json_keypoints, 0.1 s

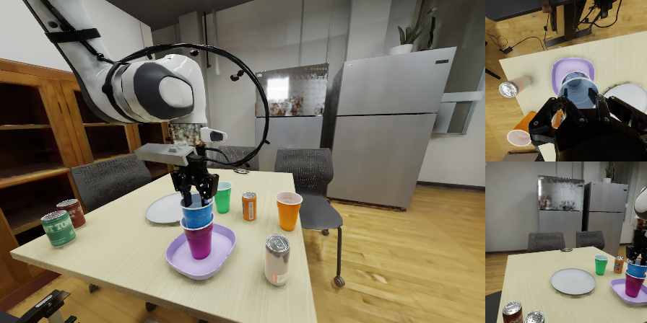R 435 -81 165, -1 0 -100, 18 98 0, 54. Camera 101 -292 388, 94 22 -27, 22 -97 -3
{"arm": {"points": [436.1, -81.2, 285.0, 427.8, -116.8, 164.9, 441.3, -44.5, 165.0]}}

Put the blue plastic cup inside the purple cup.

{"arm": {"points": [445.8, -80.3, 260.1, 439.4, -116.3, 140.1, 452.7, -43.9, 140.2]}}
